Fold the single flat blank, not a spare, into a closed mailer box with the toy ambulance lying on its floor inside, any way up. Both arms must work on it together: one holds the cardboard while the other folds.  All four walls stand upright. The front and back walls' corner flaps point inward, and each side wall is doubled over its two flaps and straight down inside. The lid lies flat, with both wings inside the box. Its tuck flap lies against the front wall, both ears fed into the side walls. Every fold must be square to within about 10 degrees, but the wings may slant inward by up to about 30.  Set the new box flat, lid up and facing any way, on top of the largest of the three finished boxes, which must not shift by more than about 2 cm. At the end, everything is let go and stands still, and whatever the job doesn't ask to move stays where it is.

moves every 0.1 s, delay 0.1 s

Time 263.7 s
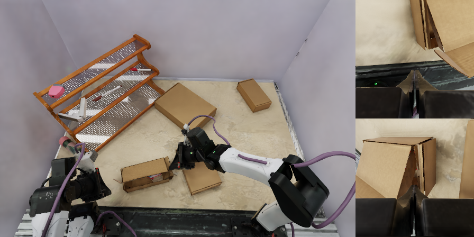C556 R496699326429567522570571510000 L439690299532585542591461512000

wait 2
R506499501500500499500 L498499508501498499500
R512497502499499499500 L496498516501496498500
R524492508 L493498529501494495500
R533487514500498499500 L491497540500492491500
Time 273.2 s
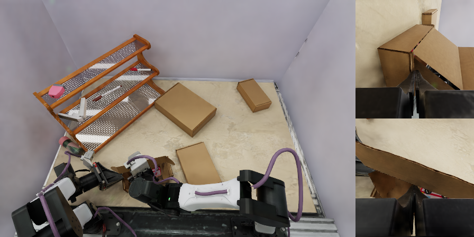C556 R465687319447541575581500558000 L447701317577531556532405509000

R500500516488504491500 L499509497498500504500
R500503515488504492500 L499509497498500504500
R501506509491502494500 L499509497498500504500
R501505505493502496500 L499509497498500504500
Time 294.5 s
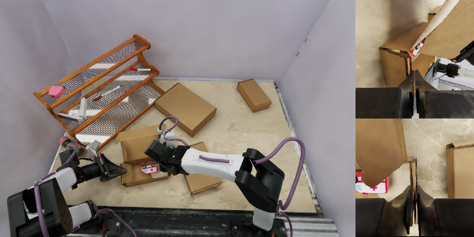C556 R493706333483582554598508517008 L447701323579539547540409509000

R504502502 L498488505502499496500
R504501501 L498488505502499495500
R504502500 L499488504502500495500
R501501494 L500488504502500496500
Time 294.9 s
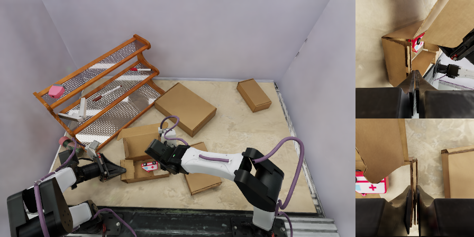C556 R494706336486581557599507515008 L447701324578540548540409509000

R498501489498496499500 L501489503502501496500
R498501488497496499500 L503491501502501496500
R498501488497496499500 L503493500502501496500
R498501488497496499500 L502495500501501497500
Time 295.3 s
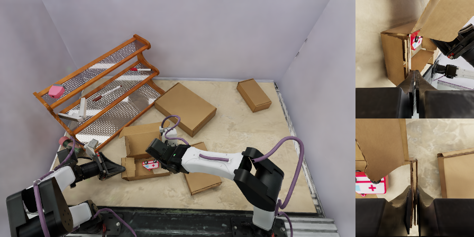C556 R495706337487580559599506513008 L446699325579538549539408508000

R499501490497496499500 L501497500
R499501490497496499500
R499501490497497499500
R499501490497497499500
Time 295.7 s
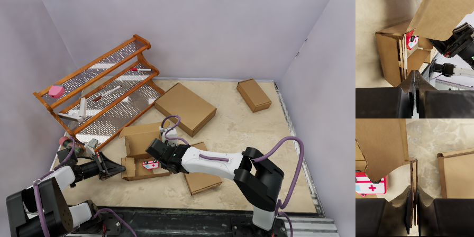C556 R495706337487580559599506513008 L447698324580535548537407507000

R499501491497497499500
R499501492497497500500
R499501493497498500500
R500501494497498500500
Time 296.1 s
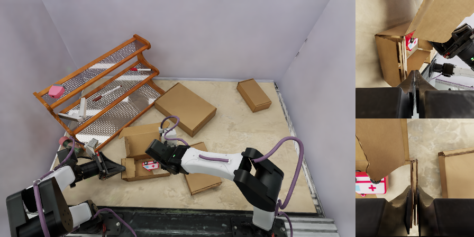C556 R494706336487580559599506514008 L447698324580535548537407507000

R500501495
R500501495
R500500496
R500501497
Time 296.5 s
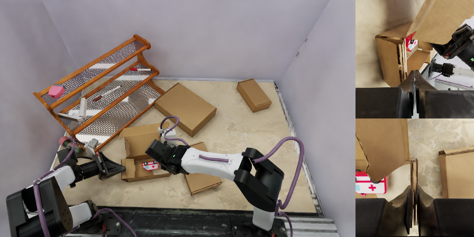C556 R494706335486580558599506515008 L447698324580535548536407507000

hold
hold
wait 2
L499501499498499504500
L497502498496498508500
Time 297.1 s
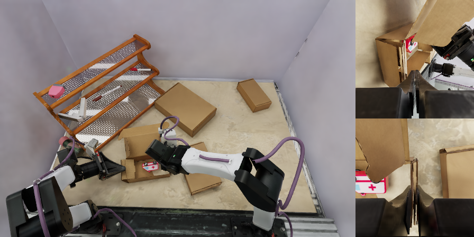C556 R494706335486581557599506516008 L447698324580535548536407507000

L494499498496497516500
L491496499495496522500
L491497500496495527514
L493500500495494528508
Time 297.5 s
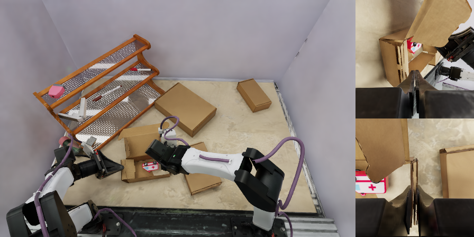C556 R494706335486581557599506516008 L445697325575543550546411508000

L495505499493492528515
L495507500493490528506
L493507502495489529517
L491506503496488530511
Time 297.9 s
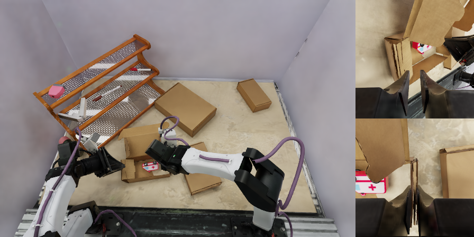C556 R494706335486581557599506516008 L446694325561560551567426506016

L489505505498487530517
L487503506499486530510
L486501508501486530516
L485499508502485531510
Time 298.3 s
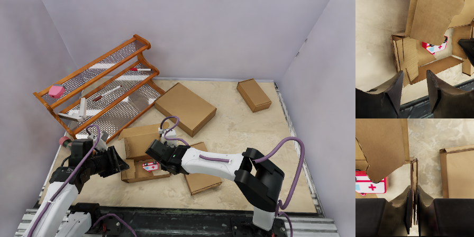C556 R494706335486581557599506516008 L448695323540576552586449508037

L487497510504486530517
L489496510505487529511
L489499511505488523511
L489502511505488517500
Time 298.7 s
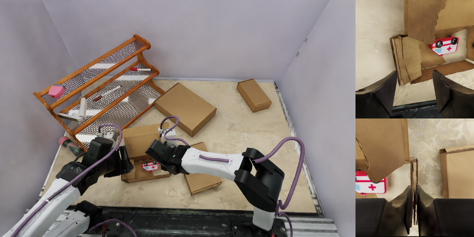C556 R494706335486581557599506516008 L450694323520582553596472507055

L490502511506489512500
L492500510506492507500
L496500509506494505500
L496499509505495503500
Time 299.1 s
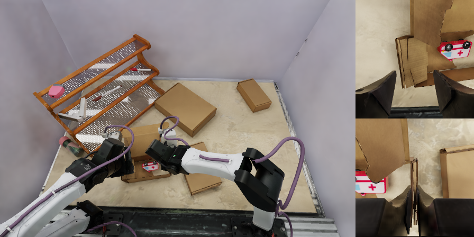C556 R494706335486581557599506516008 L449696323509584553598483511058

L496499509505495502500
L497498508505495502500
L497497509506495502500
L497497509506495502500
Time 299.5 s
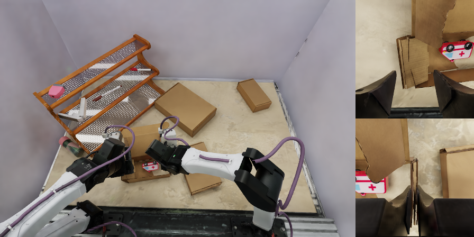C556 R494706335486581557599506516008 L449696323507584553598484512058

L497497508506496502500
L497498508505496501500
L498498506504497501500
L498500504
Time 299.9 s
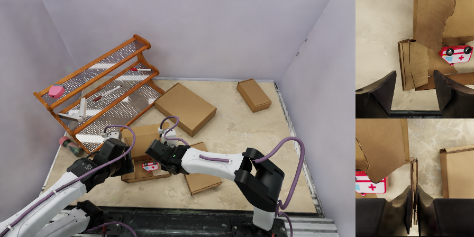C556 R494706335486581557599506516008 L449696325505583556598485514058

hold
L499502499
L499503498
L500502497
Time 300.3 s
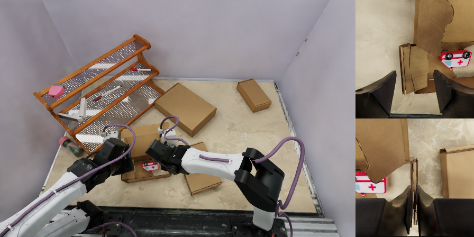C556 R494706335486581557599506516008 L448695326504581558598485515058

L500501498
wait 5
L500502499
L500504500500501499500
L500511501
L500517501
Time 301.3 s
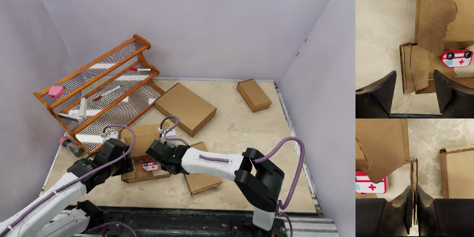C556 R494706335486581557599506516008 L448696326503581558598485515058

L501519502
L501519503
L503513505
L505509506501500499500
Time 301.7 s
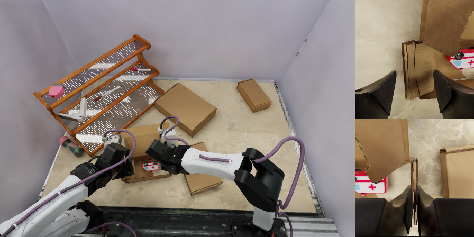C556 R494706335486581557599506516008 L447702324503582557598485515058

L509505507501500500486
L512505507501500500486
L510506506501500501483
L507506506501499502493
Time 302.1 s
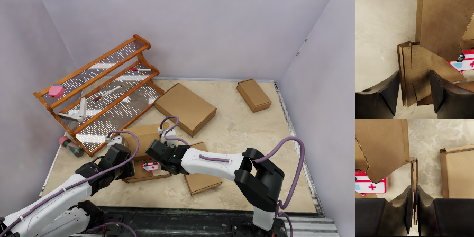C556 R494706335486581557599506516008 L449705325504583556598486514044

L502506506502498503490
L500507505502498503495
L498506504501498503495
L497505503501498502500
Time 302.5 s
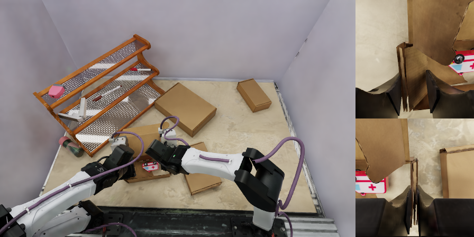C556 R494706335486581557599506516008 L451707325502583556598488513034

L497503503501498502494
L497502502501499501495
L496501502501499501490
L496501502501499501493
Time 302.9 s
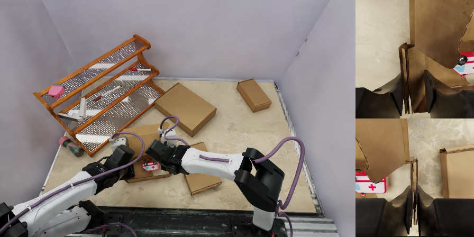C556 R494706335486581557599506516008 L451708325501583556598489514027

L496500502501499501489
L496499502501499501493
L495498502501499501489
L497498502501500500493
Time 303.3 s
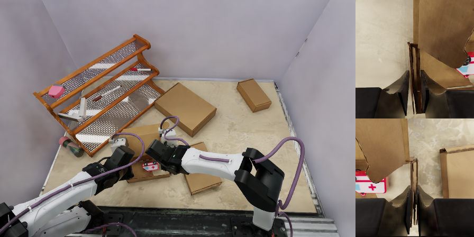C556 R494706335486581557599506516008 L450709325500583556599490514015

L497497502501500499493
L499497503
L500497503
L500497503
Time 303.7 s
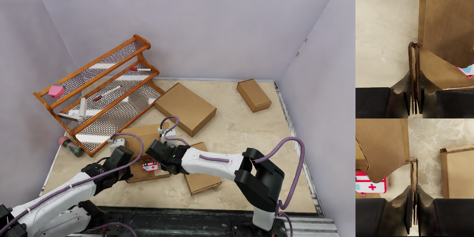C556 R494706335486581557599506516008 L448709325499583556599491515009

L501497503
L501497503
L501497503
L501497503
L501498503
